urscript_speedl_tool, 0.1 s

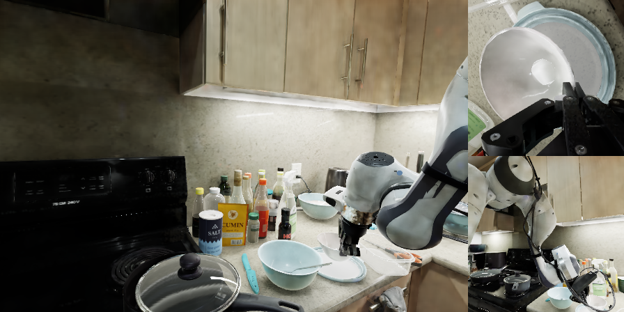R 343 361 657, 7 89 45, -13 45 -88, 5. Camera 442, 0 11 99, 100 -3 0

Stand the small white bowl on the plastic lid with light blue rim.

speedl(in_tool([0.000, 0.013, 0.022, 0.00, 0.00, 0.00]), a=5)
rq_move(255)
